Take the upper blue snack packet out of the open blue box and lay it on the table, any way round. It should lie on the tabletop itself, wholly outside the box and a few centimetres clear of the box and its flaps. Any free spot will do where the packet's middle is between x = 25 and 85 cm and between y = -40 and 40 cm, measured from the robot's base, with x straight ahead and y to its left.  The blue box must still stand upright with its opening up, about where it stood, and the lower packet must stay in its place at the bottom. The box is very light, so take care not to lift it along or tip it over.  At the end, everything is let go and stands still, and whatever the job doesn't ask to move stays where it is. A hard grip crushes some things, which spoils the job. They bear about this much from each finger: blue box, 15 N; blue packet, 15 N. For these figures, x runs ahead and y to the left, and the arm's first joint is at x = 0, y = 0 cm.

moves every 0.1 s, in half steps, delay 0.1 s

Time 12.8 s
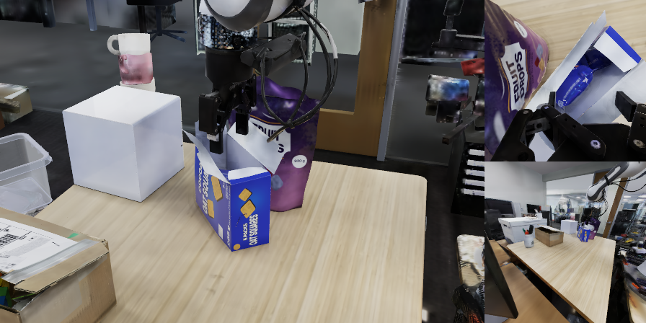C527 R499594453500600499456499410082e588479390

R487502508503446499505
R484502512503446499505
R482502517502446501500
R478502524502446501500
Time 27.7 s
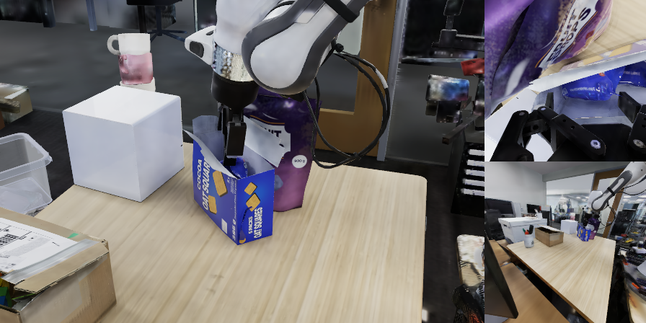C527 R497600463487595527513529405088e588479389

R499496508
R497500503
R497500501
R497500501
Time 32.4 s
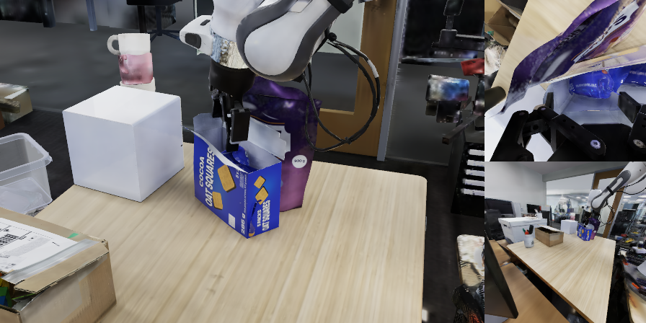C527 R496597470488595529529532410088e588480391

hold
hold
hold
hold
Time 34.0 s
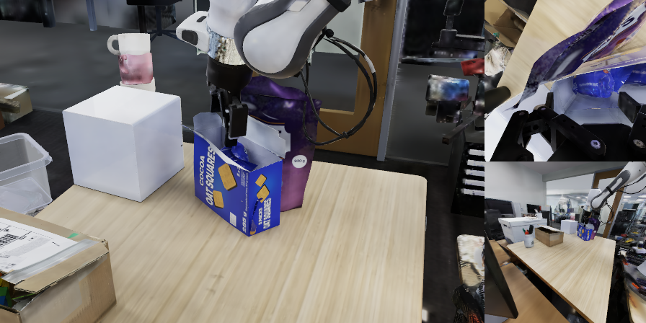C527 R495595472489594532531534411088e587480391

R499500508501492498500
R500500506501494498500
R500500506501494498500
R501500504
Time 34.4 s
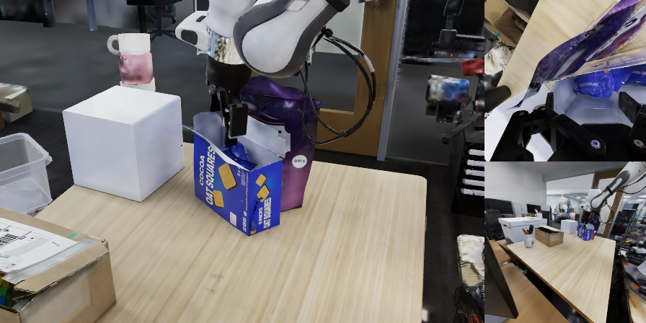C527 R495595472489594532532534412088e587480391

hold
hold
hold
hold
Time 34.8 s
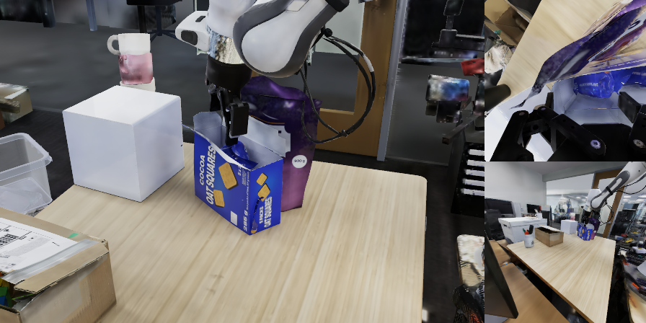C527 R495595473489594532534534412088e587480391

hold
R496498505
R494496513499498502500
R494496511
R494496513
R492496512497498501500
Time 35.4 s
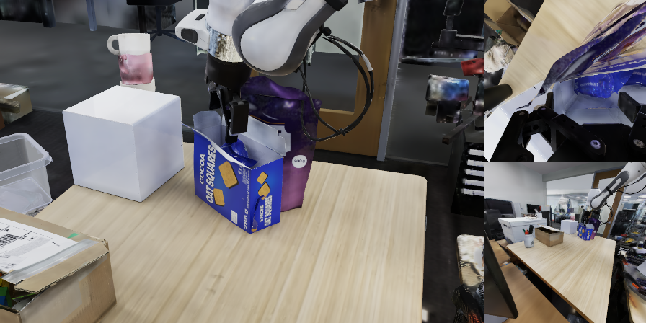C527 R495594474489594533535534413088e587480392

R491496510
R490496512
R490496512497498501500
R491498510
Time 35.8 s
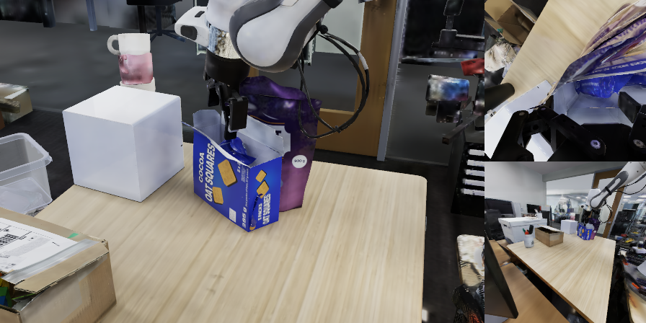C527 R494593476489594532536534413088e586481392

R492498506
R494500500
R495502496
R496502494
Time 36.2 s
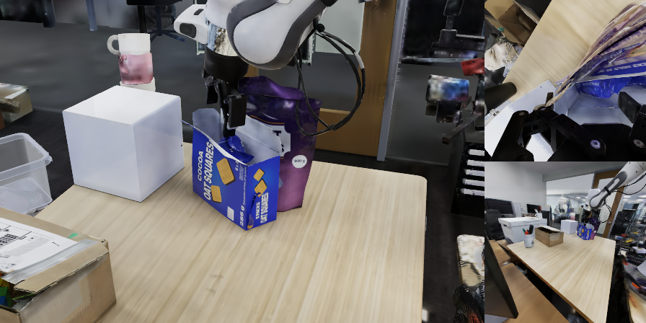C527 R493593478488594532536534413088e585481393

R497502495
R497502495
R497500497
hold
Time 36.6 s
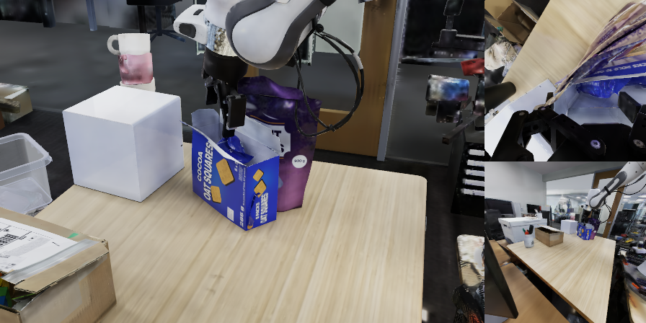C527 R493593477488594532536534413088e585481393

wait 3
R501502496
R502504492504498501500
R503506490
R504508487506498500500
R505510485508498501500
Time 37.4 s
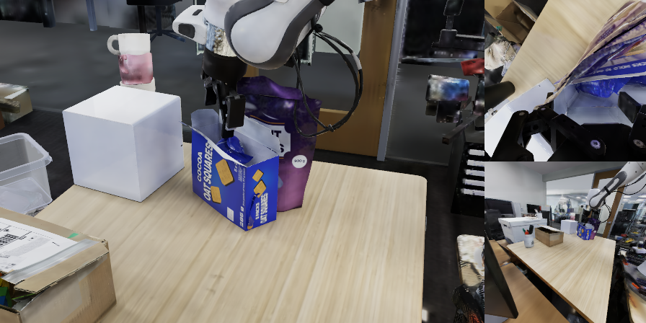C527 R493593477488594531536533413088e585481393

R505512483510500501500
R503508484508502502500
R502506488507502504500
R501500492506502506500
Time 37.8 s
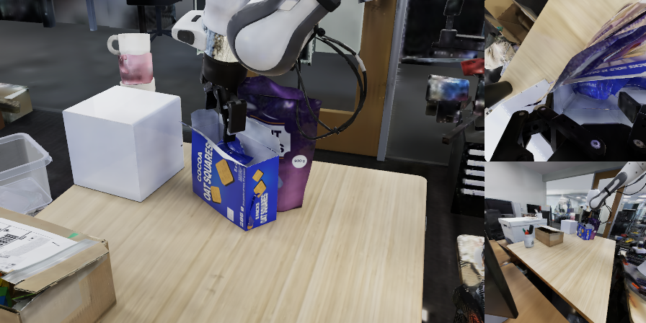C527 R493595476489594533539534414088e585481393

R502500494506502506500
R502500492504504506500
R504500493504504506500
R504498493503504503500
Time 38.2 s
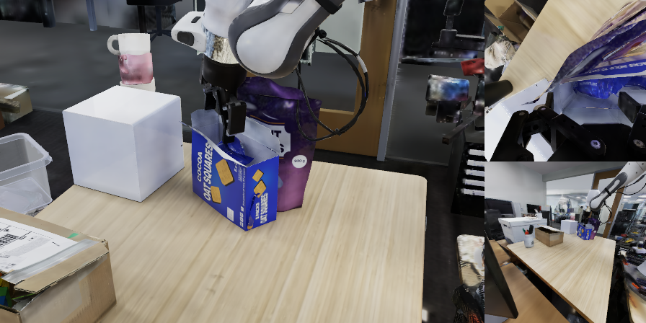C527 R493595475488593534538535415088e585481393

R506496494
R506494496
R503492497
R503494499
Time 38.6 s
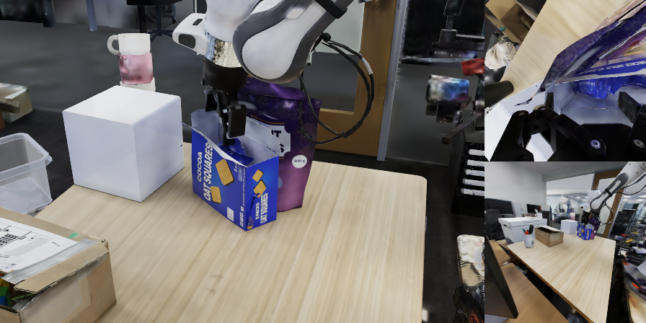C527 R493595475488593535537537415088e585481392

hold
hold
hold
hold
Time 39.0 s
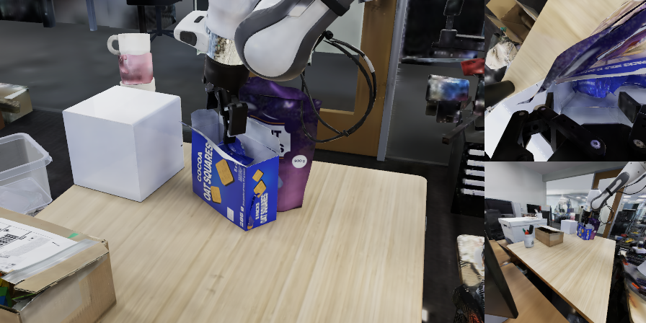C527 R493595474488593535536537415088e586481392

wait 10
R503506499504498501491
R504508493506498502491
R507510490507498504493
R509510486508498507500
R509510486508500507500
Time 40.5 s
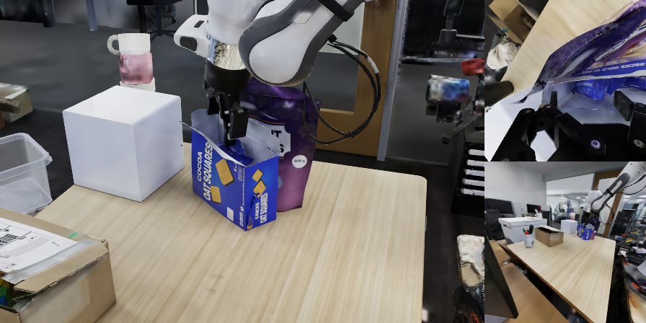C527 R494596474488592537538539416079e586481391

R511506485508500507500
R510504482508500509491
R511502480508498509491
R512500481508498509493
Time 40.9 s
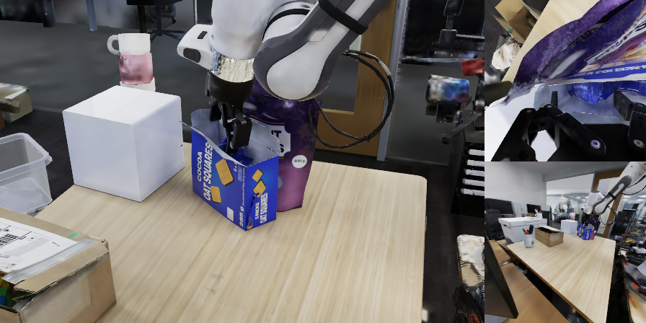C527 R495599473487590541538543418073e586481391

R514500481508498509500
R514500481508500509500
R510498482506500508500
R507500483504500508500
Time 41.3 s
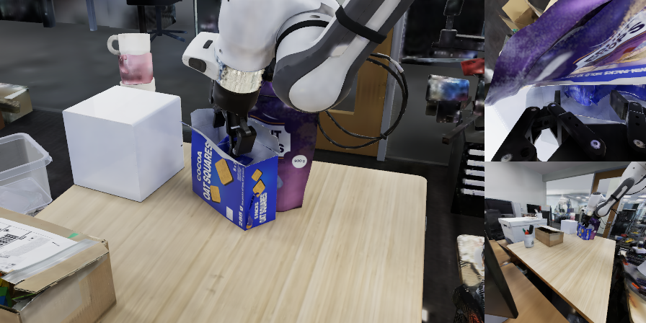C527 R496600471486588546538547421070e586480390

R504504487503500509500
R505506491503500509500
R504504493502500507500
R501508496500500506492
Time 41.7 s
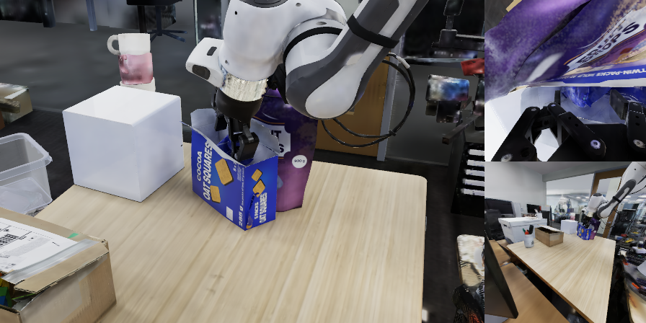C527 R497602470484586548538550422070e587480390

R496510499500498506492
R494514500500498506494
R493514502500500506500
R493516502500500506500
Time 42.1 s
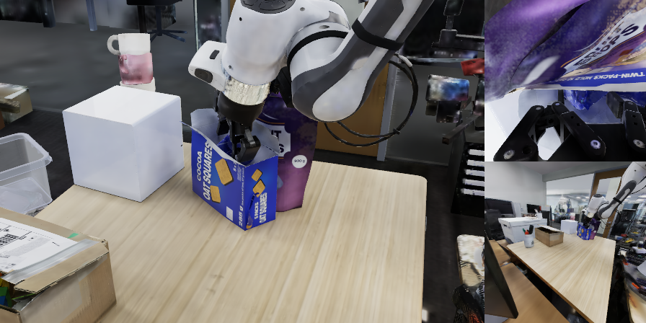C527 R498603470483586549538551423062e586480390

R492518504502500507500
R491520508502500507500
R491516508
R490510505
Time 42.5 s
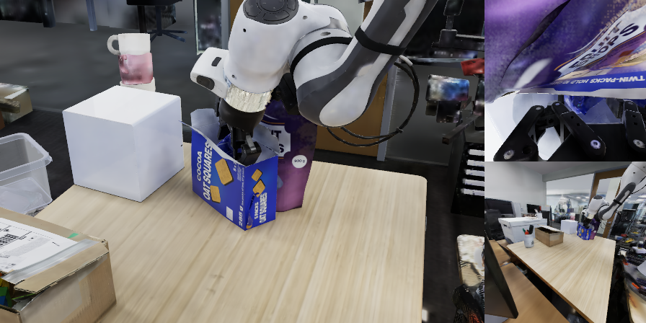C527 R498605470483585550537552423062e585481391

R488504505
R486498504
R486498504
R486498504
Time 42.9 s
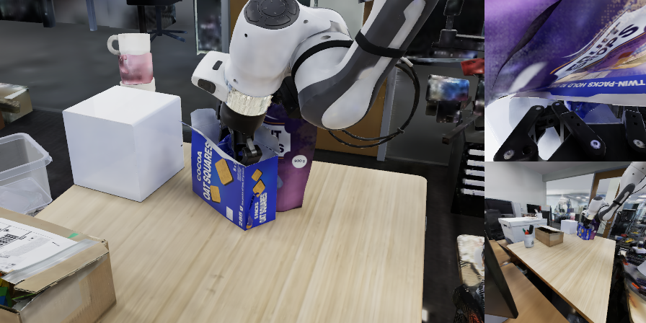C527 R498606471483585550537552423062e584482391

R489500503
R493502502
R496502501
hold
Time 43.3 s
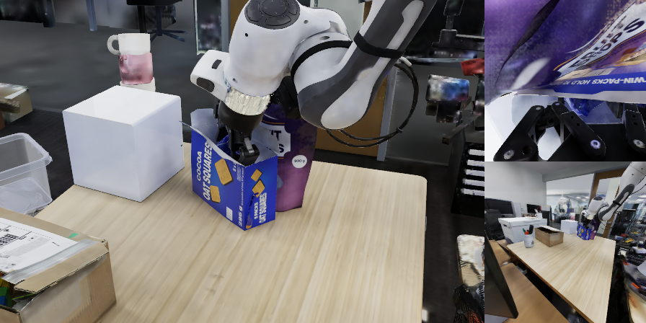C527 R497606471481585550536553423062e583482391

hold
hold
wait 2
R502498501500500500489
R502498501500500500489
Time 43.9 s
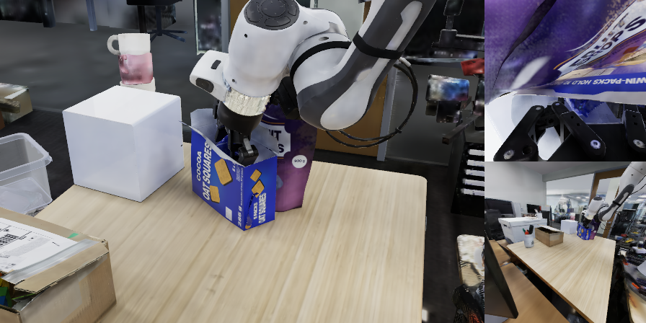C527 R496606471481585550536553423061e583482391

R502498501500500500491
hold
hold
hold
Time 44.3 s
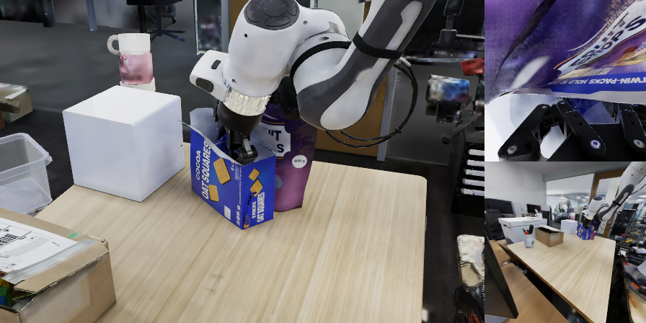C527 R496606471481585550536553423052e583482391

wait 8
R500498500501500498505
R501498498501500498505
R500498500501500498496
R503500499501500498494
hold
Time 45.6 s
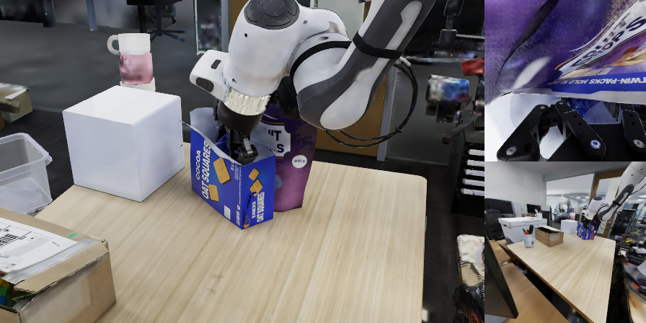C527 R496606471481585550536553423052e583482391

hold
hold
hold
R503498499501500498505
R503498499501500498505
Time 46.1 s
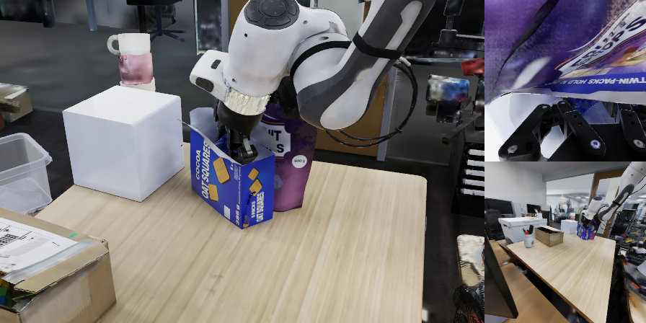C527 R496606471481585550536553423051e583482391

R503498499500500500496
R499498497500498500494
R499500496500498500495
hold
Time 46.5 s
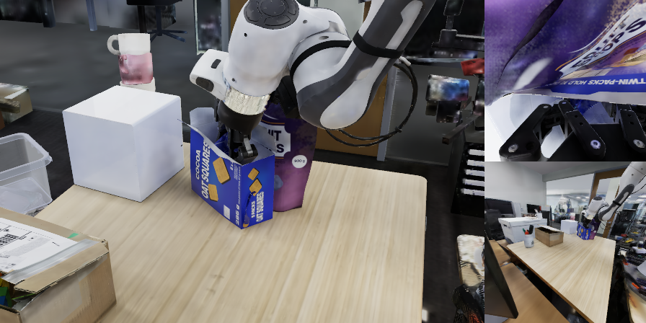C527 R497606471481585550536553423049e583482391

hold
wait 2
R501498492
R502496486
R503496478498504499500
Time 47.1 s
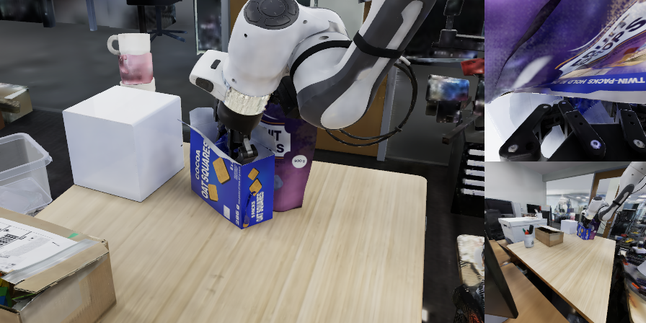C527 R496606471481585550537553424049e583482391

R503496472498508499500
R502496467499512502500
R503498463499514502500
R504500461499516504500
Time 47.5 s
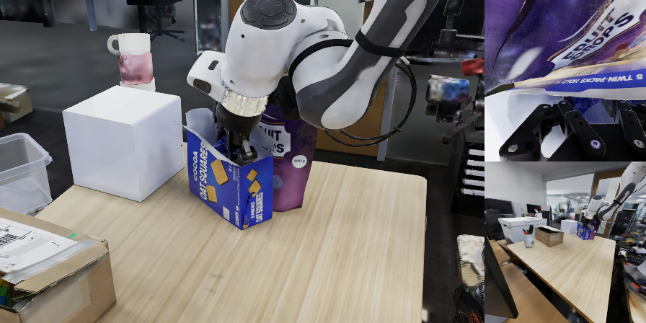C527 R496605468482585550536553423049e584481390

R506502460499518502500
R508504461497518501500
R506504460497518501500
R508506463497518503500
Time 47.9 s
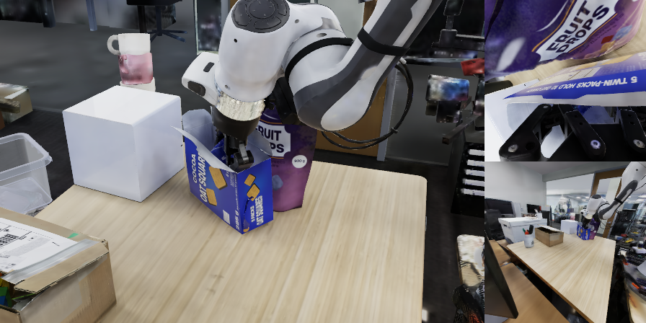C527 R496604463485584552532553422049e586480387

R507508464497516503500
R508508469497516503500
R507508471497514503500
R507508471497514503500
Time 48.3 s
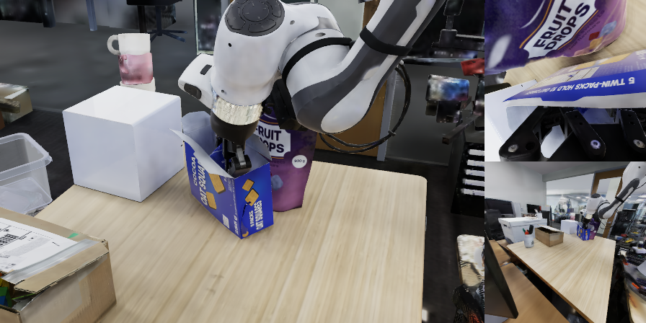C527 R497604459488584552528554420049e587479386

R507508471497514501500
R506510475497514501500
R505510478497512503500
R505510485497510503500
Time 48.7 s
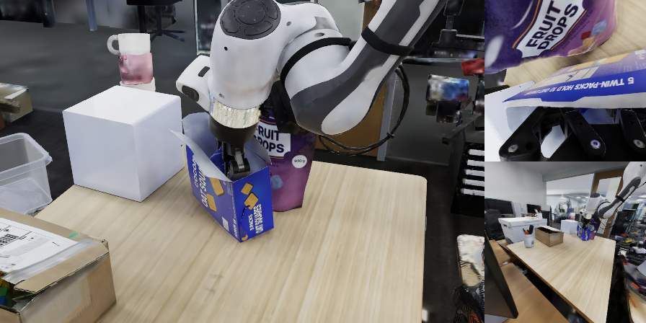C527 R497604456490584553525554420049e587479385

R506510489497508503500
R505510491497508501500
R505510491497506501500
R505510491497506501500
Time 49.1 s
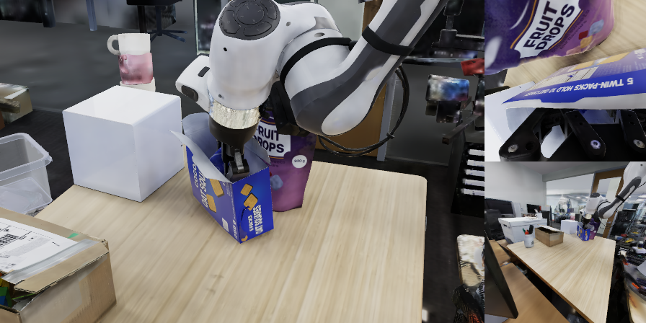C527 R497604456490584553523554419049e587479385

R503510490
R502510492
R502510492
R502510492
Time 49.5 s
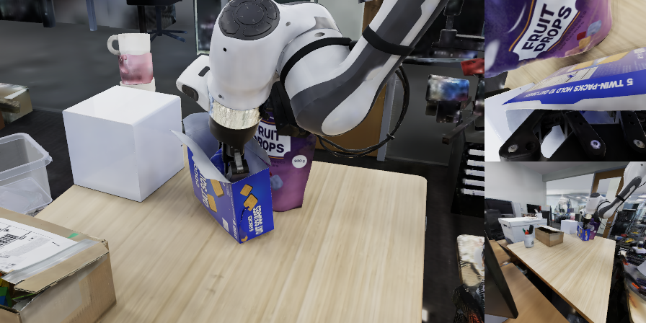C527 R497604455490584553521554419049e588479385

R502510492
R503508499498498499500
R503504505
R505502512496496501500
R505498518496496501500
R506492521494496504500
R505484523494496506500
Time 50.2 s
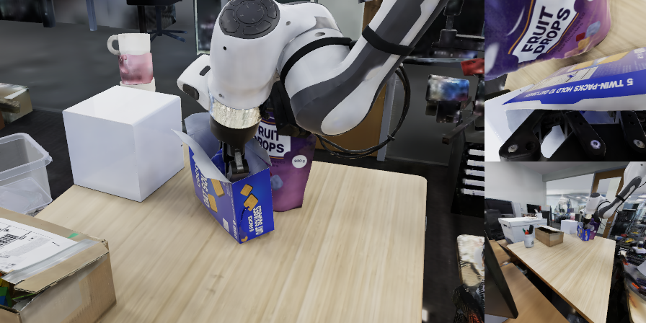C527 R498604456491584553520554418049e588479385

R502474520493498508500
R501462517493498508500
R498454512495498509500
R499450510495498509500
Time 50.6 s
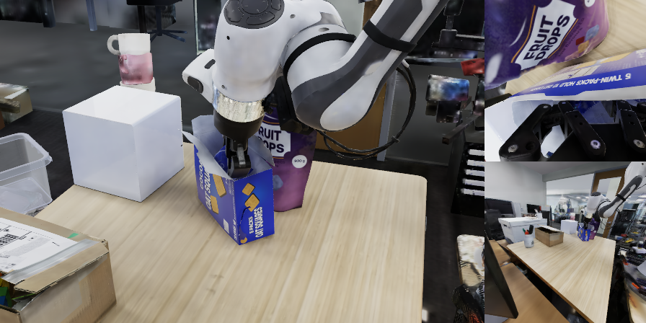C527 R499602456490586551515551416049e590478385

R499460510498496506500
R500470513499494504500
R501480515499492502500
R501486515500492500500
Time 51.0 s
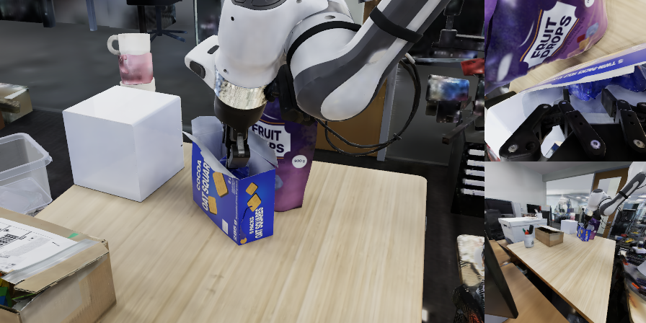C527 R499598456488586549512551415049e593477384

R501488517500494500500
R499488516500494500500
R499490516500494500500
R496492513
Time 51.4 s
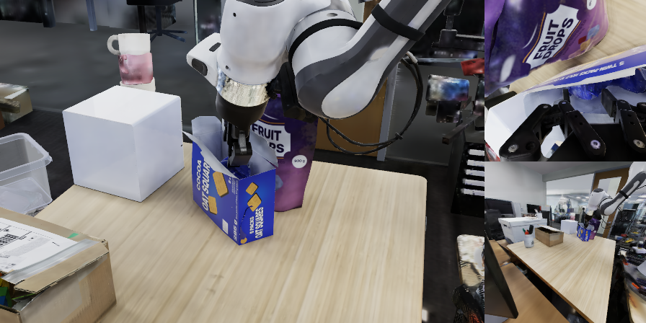C527 R499597456488586549514550415049e594476384

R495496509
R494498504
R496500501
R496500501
